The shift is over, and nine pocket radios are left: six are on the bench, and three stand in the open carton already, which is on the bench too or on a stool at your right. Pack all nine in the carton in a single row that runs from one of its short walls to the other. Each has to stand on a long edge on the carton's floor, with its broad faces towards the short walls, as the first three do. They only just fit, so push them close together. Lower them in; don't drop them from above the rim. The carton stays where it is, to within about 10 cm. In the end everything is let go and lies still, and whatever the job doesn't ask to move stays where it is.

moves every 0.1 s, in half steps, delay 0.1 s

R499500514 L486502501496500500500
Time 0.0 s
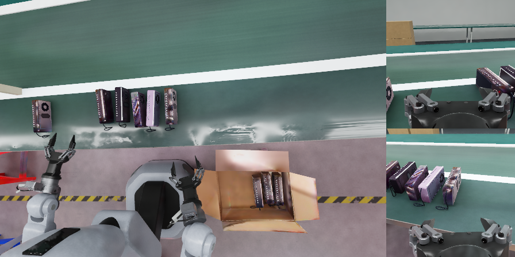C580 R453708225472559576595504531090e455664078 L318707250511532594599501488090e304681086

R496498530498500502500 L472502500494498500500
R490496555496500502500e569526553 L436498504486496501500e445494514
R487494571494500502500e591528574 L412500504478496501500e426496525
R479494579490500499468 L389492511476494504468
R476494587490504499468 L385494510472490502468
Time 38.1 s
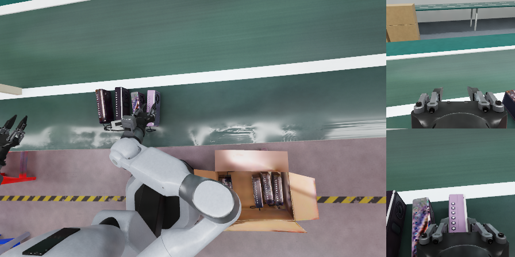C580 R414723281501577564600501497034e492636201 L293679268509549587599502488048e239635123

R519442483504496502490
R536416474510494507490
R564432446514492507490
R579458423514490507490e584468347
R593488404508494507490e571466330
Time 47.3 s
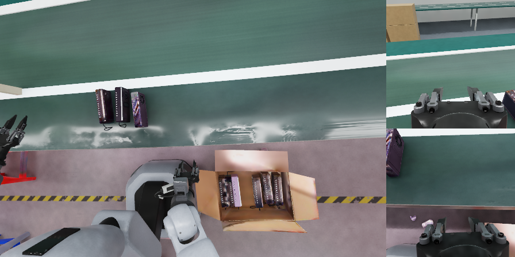C580 R454715222489590543599506512049e509610123 L293679268509549587599502488048e239635123

R397468599510496499500
R399478598510498499500
R399484600512498499500
R401492600514500499500
R399496600514500499500e448562651
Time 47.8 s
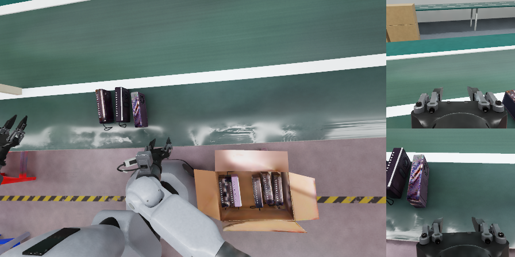C580 R428710246490586550599504514057e510622167 L293679268509549587599502488048e239635123

R401502598514500499500e435570634
R399506596514500501500
R412504588512500499500
R422502581512502499500
R446500561510502499500e449534551
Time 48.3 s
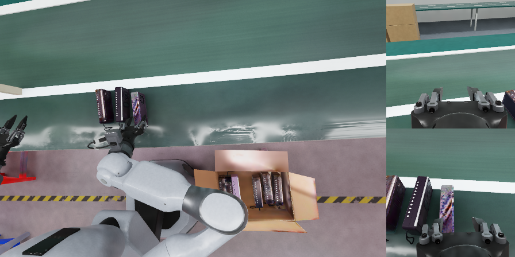C580 R403710269491580559599501515057e495634199 L293679268509549587599502488048e239635123

R465500538e468528526
R489502519
R497498510
R502498504
R502498504
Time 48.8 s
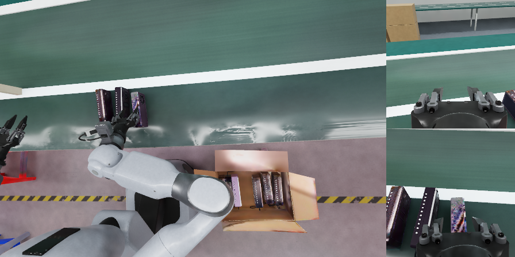C580 R396711275491578562599500514057e487639205 L293679268509549587599502488048e239635123

R502498504
R502498502
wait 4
R501510508
R501522516502500502500
R503534516
R503540510
R501534508
R502528506
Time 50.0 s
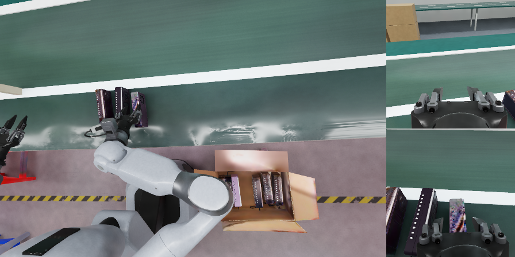C580 R397716279490577563599501514057e487641205 L293679268509549587599502488048e239635123

R500522506
R500520502
R500516502e498514494
R500518500e498516494
R498516502
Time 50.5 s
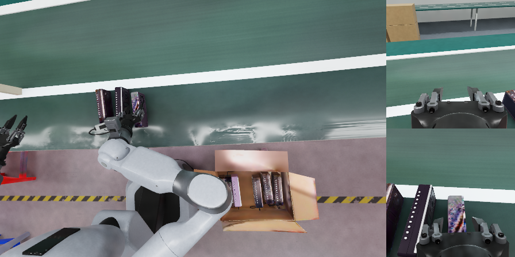C580 R397721280491578563599500514057e486643205 L293679268509549587599502488048e239635123

R498514502
R498508502
R498504500500500500460
R498502498500498500460
R498502498500498500460
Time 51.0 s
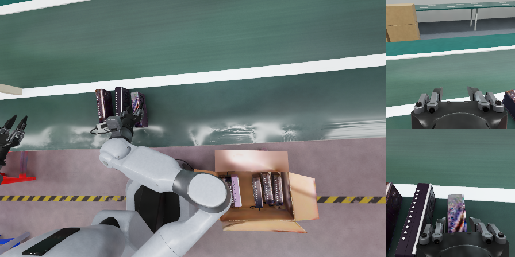C580 R397723281491577563599501514040e486645205 L293679268509549587599502488048e239635123

R500502498500500500467
R500502498500500500467
R500502498500500500467
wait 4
R500486498
R500470498
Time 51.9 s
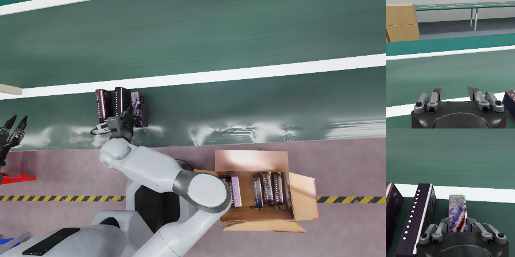C580 R397723280490577563599501514034e487644204 L293679268509549587599502488048e239635123

R523442485504498504490
R544414477509496509490
R577430453511496509490
R593454434513496509490e596460358
R608484419508498507490e587456339
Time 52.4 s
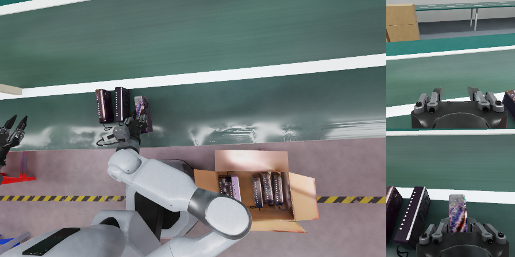C580 R409711272485574566598505517034e499636189 L293679268509549587599502488048e239635123

R604498413504498506490
R606498417506500504490
R608504415
R606510411502502500490
R606508413502504500490
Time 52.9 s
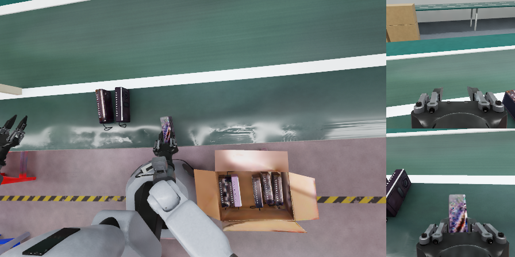C580 R437712250482571569598508518034e513618151 L293679268509549587599502488048e239635123

R606512409
R606512411500504498490
R608516411500506496490e467398450
R608518409e468406474
R606526409498502496490
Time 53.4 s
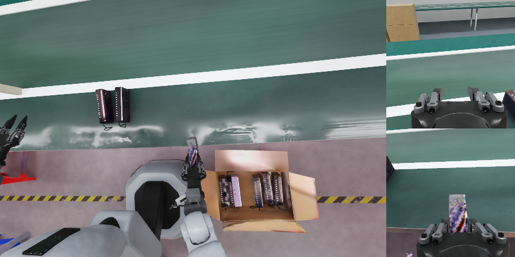C580 R463715227484570570599508515034e508594128 L293679268509549587599502488048e239635123

R610532411496504494490
R608542409494502494490
R608546413496502494490
R608552415494502494490e507504520
R606556417492500495490e513516523
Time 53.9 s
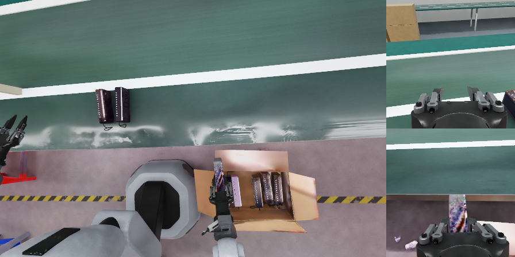C580 R489725204487572568599505513034e505585126 L293679268509549587599502488048e239635123

R606558419494500496490
R609558421494502494490
R599554424493500491490
R591548432495500492490
R565534452e509532493
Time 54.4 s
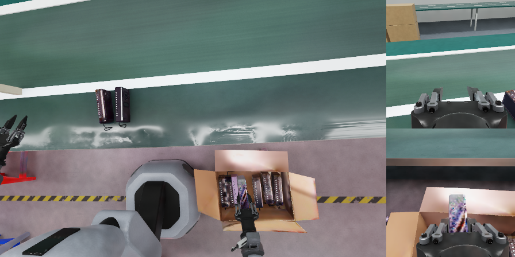C580 R513739184490576564599502513034e508591132 L293679268509549587599502488048e239635123

R544522471496500498490e501522478
R520506497
R510498507
R504496506
R502496506
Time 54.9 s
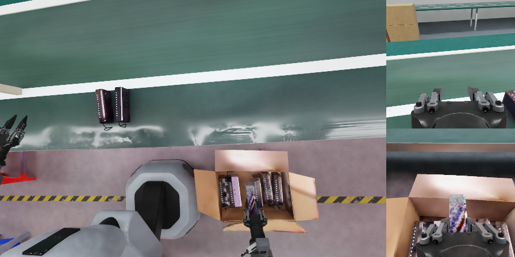C580 R520743177491578562599501513034e509596131 L293679268509549587599502488048e239635123

R502496506
R503498508
R502498506
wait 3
R500514502
R500528502
R500554500
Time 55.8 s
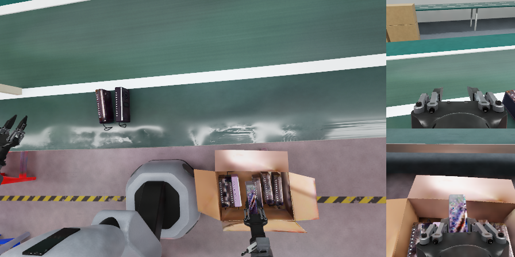C580 R521744178491577563599501513034e510598132 L293679268509549587599502488048e239635123

R502568500500498498490e517568541
R500568498e514566533
R502566498
R504570498498500496490
R504570502500500494490
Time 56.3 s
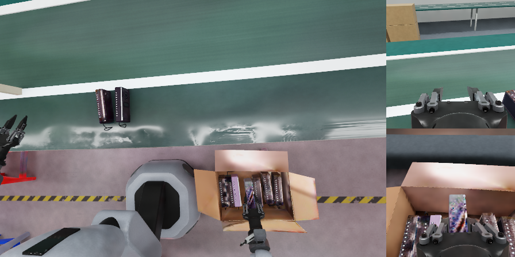C580 R520760178492577563599500513034e513613137 L293679268509549587599502488048e239635123

R500578502501498492490e480576382
R503586508503502490490e467594369
R501562512505504492490
R509552515505502490490
R510564505501500488490e456584435
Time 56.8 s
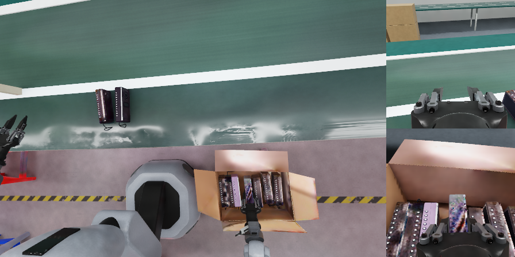C580 R521777178497577563599493513034e508630117 L293679268509549587599502488048e239635123

R506546500501502492490e458562437
R518514505
R529502514
R526504508e480524475
R526502502e472524464
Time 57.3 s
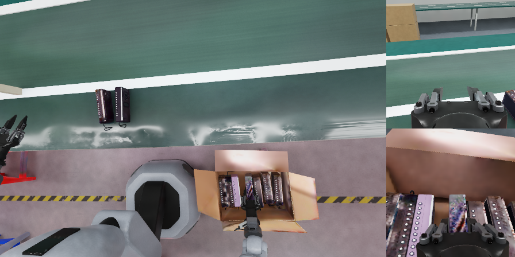C580 R522785179499577563598490514034e501641108 L293679268509549587599502488048e239635123

R528498502
R530496506
R528498506e485516485
R528498504e481520483
R532496506
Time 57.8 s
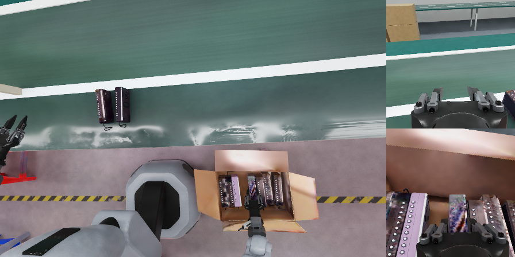C580 R526785179499577563598490514034e497646103 L293679268509549587599502488048e239635123

R532498504
R534498504
R534498504
R532496504e490514495
R532496504e490514493
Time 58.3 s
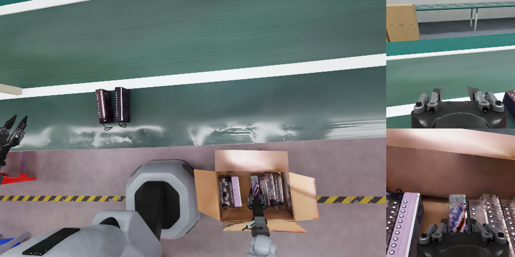C580 R530785180499577563599490514034e496648103 L293679268509549587599502488048e239635123

R530496504
R528496504
R530496502
R530496502
R532496504
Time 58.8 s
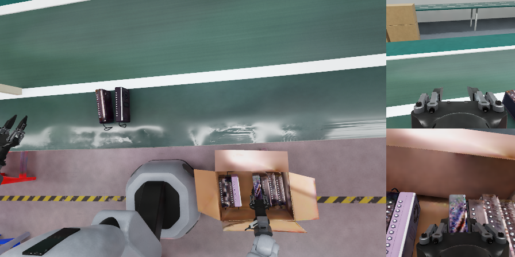C580 R532786180498577563599491514034e495651102 L293679268509549587599502488048e239635123

R530496504
R526496504
R520496501
R518496501
R518496501
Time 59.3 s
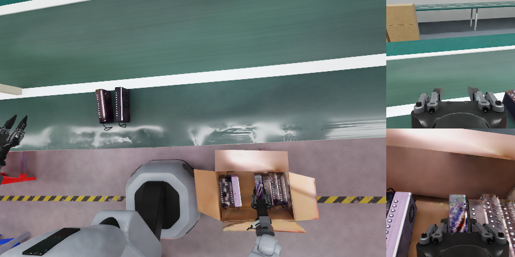C580 R534786180499577564599490514034e495651103 L293679268509549587599502488048e239635123

R518496501
R518496501
R518496501
R518496501
R518496501
R518496501
R518496501
R518496501
R518496501
R510500501
R504504500
R506504500500502496514
R506500500500500498506
R506500500
R506500500
R506500500
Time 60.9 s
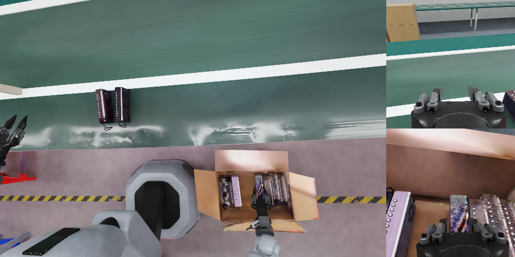C580 R534786180499577564598489514038e495651103 L293679268509549587599502488048e239635123

R504500500
R504500500
R504484500
R502468500
R496436494
R491416487
R482394473e499392456
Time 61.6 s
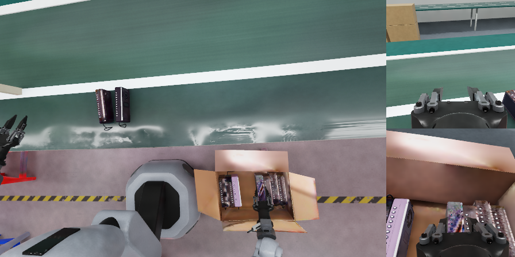C580 R536777180501577564598488512038e496642100 L293679268509549587599502488048e239635123

R478376466e487378449
R448382495494500502500
R418398527490500501500
R388410563492498503500
R383422568490500503500
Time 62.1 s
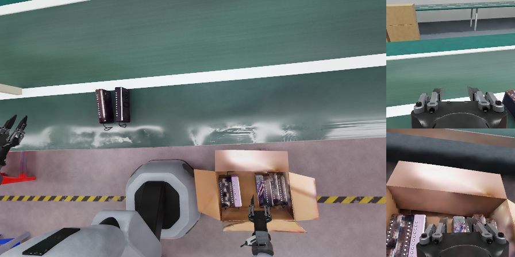C580 R527749180503580560599488512038e495615092 L293679268509549587599502488048e239635123

R379426572490500505500
R379426574490498505500
R381426572490498503500e507464516
R383426572490500503500e513474523
R377432572492498503500
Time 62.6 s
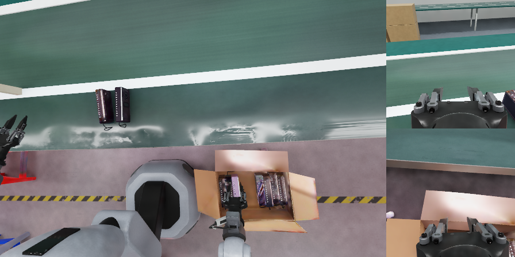C580 R501731197504586551599490509038e494604093 L293679268509549587599502488048e239635123

R379434574494496504500
R377440578494498504500e546516565
R376442580e560516596
R371452574498494504519
R375458572498496504519
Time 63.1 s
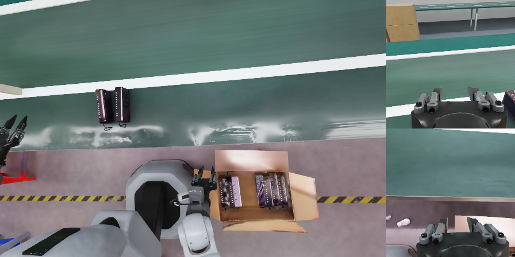C580 R473717216503589545599493507041e504608110 L293679268509549587599502488048e239635123

R377462578500496504513e551536664
R375466578502496504500e538530685
R379478576504498502500
R377484576506498502500
R379490576506498504500
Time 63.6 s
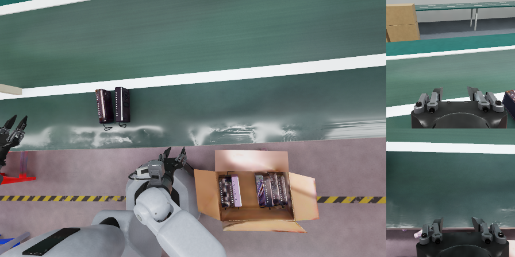C580 R443709236502589546600495506057e512618152 L293679268509549587599502488048e239635123

R381492578508498505500
R382498580510498503500
R381502578512498503500
R383506576510500503500e414556625
R383510576510500503500e407558608
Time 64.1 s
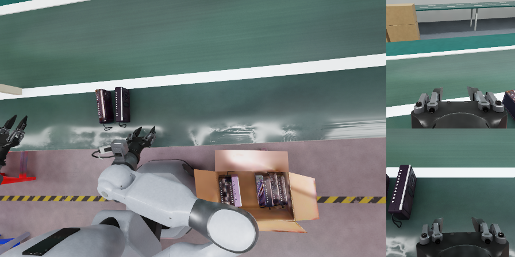C580 R413708257499584554600497506057e498629194 L293679268509549587599502488048e239635123

R383510578510500505500
R387508577510500505500
R397506573510502503500
R405508566508502503500
R433508546506500502500
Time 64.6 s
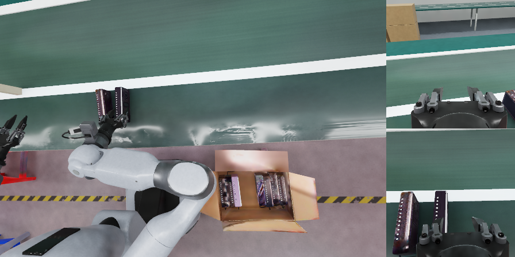C580 R385709276497579561600500505057e475638216 L293679268509549587599502488048e239635123

R458506529
R481506511
R492504501e492494505
R498504498e498492504
hold
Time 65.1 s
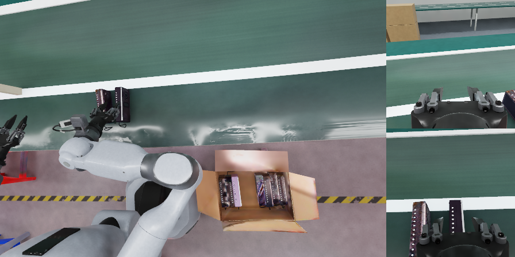C580 R377709282497578563600501504057e466640221 L293679268509549587599502488048e239635123

R498502496
R498502496
R498502496
R498502498
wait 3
R500514506
R501528512
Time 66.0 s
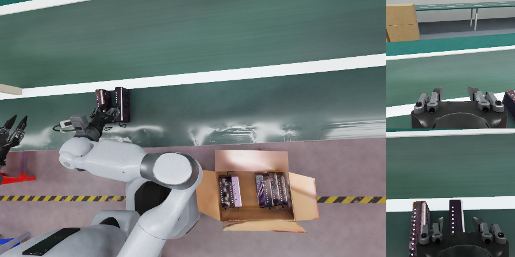C580 R377710282496578563600501505057e466640221 L293679268509549587599502488048e239635123

R503540514
R503542512
R501536510
R501528508e492500503
R502522506e492496505
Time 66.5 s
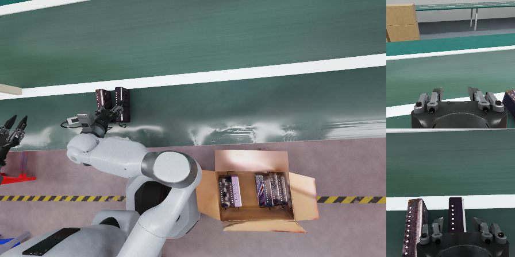C580 R377718285496578563600501505057e465642221 L293679268509549587599502488048e239635123

R502516506
R500512506
R500514504
R500516502
R502516502
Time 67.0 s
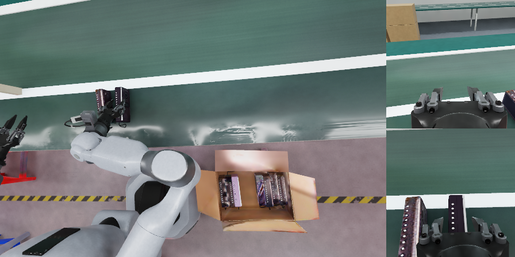C580 R377722286496578563600501505057e464642222 L293679268509549587599502488048e239635123

R500512502
R500506500502500500460
R500502500502500500460
R500502498500500500460e496494504
R500502498500500500467e496494504
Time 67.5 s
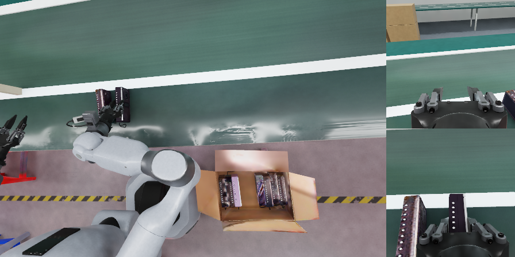C580 R377723286496577564600501505034e463643222 L293679268509549587599502488048e239635123

R500504498500500498467
R500502500500500500467
hold
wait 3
R500486498
R500472498
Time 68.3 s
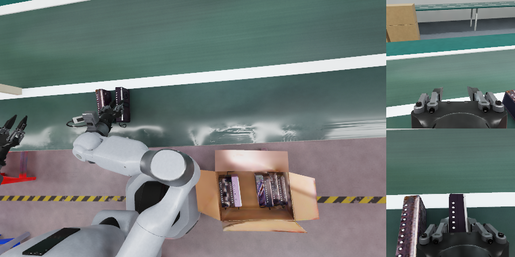C580 R377723286496577563600501505034e465642221 L293679268509549587599502488048e239635123

R523444487502498504490
R543420481507494509490
R577432461511492511490
R594456440511490513490
R609482427507492511490e631490374
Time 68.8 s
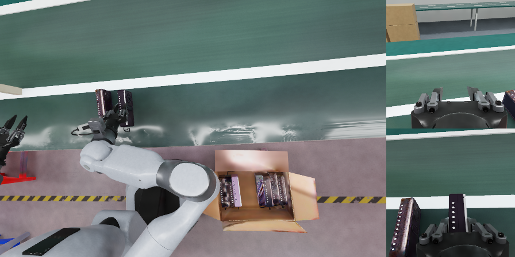C580 R389712279489575566599506509034e480636211 L293679268509549587599502488048e239635123

R609494423507494509490e618492360
R607502421506498506490
R605502421504498504490
R605504421504498504490
R609506421
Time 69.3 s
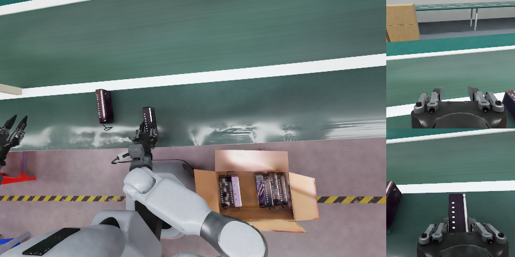C580 R417712260482570569598511514034e507628176 L293679268509549587599502488048e239635123

R608508419502502500490
R607508421
R606508419
R610508419502502498490
R608508417e474402408
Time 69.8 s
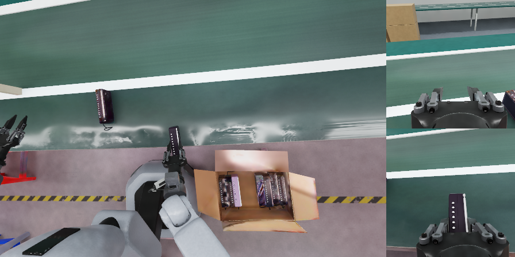C580 R445715239481569570598512515034e513611139 L293679268509549587599502488048e239635123

R608510415500504496490e468400436
R610514415498502494490
R610516417498502494490
R612526415496504494490
R610532417496502494490
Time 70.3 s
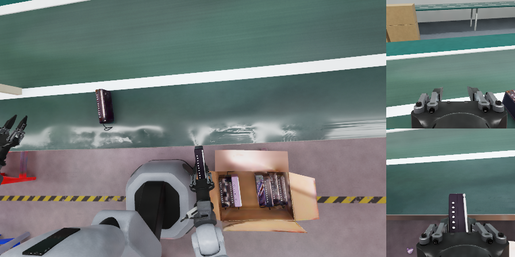C580 R471718217483569570599510513034e506591122 L293679268509549587599502488048e239635123

R609538421497502492490e493474514
R613544423497502492490e503486522
R611550421495500492490
R613550425493500491490
R611552427493500491490
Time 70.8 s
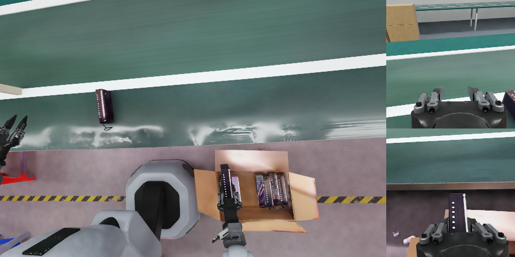C580 R497729197487573567599506513034e505587123 L293679268509549587599502488048e239635123

R611552429495500492490
R603548433495500492490
R596542442495500492490e512536501
R569528462496500494490e505528486
R545516481
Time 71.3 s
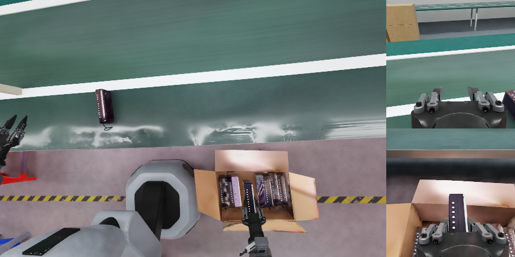C580 R520741179491577563599502513034e508594127 L293679268509549587599502488048e239635123

R520506495
R508500505
R503496508e497500490
R501496508
R502496506
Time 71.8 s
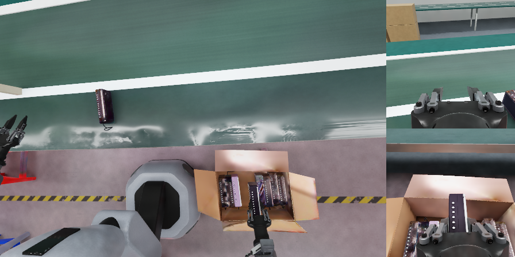C580 R524743177492578563599501512034e509596126 L293679268509549587599502488048e239635123

R502498504
hold
hold
hold
hold
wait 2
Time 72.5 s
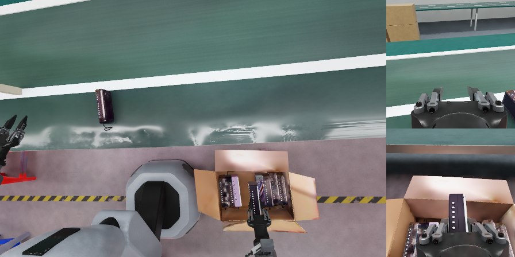C580 R524742178492577563599500512034e509597126 L293679268509549587599502488048e239635123

hold
R500516500
R500534502498498500490
R500556504
R504568506e519564541
R502556500e512552527
R504554502
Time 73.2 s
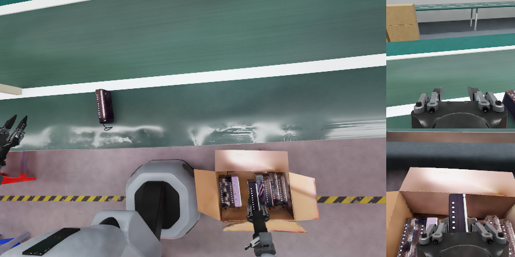C580 R524753178491578562599501514034e512607133 L293679268509549587599502488048e239635123

R504566502498500496490
R496558498
R502556500500498496490
R504568500500500494490e477568368
R505554508504504494490e472564384
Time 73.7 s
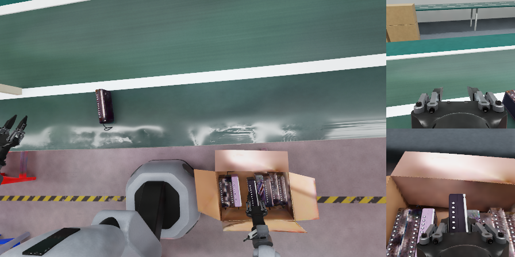C580 R524768177492579561599498515034e512620133 L293679268509549587599502488048e239635123

R507540515507504492490
R509538515503500492490
R506536506500500494490e472550446
R506530502500500494490e468546442
R510520507504504494490
